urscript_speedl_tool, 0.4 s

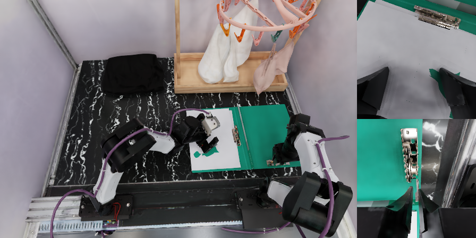R 389 834 259, 24 97 -4, 5 -5 -100, 10. L 135 878 391, 82 45 36, 40 0 -91, 91. Camera 899, -1 88 48, 100 1 0

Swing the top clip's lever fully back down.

speedl(in_tool([0.001, 0.000, 0.000, 0.00, -0.02, 0.00]), a=5) # right
rq_move(254) # right
speedl(in_tool([0.000, 0.000, 0.000, 0.00, 0.01, 0.00]), a=5) # left
rq_move(0) # left
